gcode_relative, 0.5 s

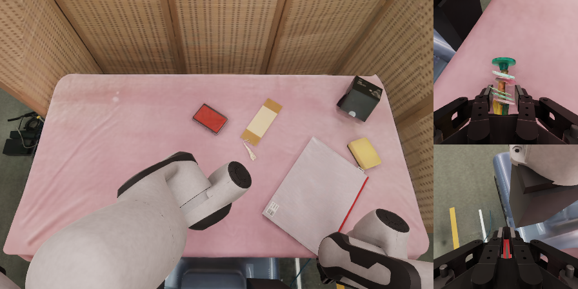R 131 -382 24, -48 12 -87, 23 97 1, 8. L 298 69 51, -22 44 -87, 88 47 1, 31. Camera 237 -19 870, 35 0 -94, 4 -100 2

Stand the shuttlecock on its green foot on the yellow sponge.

T1 G91 G1 X-0.3 Y0.3 Z0.1 A0.0 B0.0 C0.0 S0.0
T2 G91 G1 X0.4 Y-0.1 Z1.1 A0.0 B0.0 C0.0 S30.9
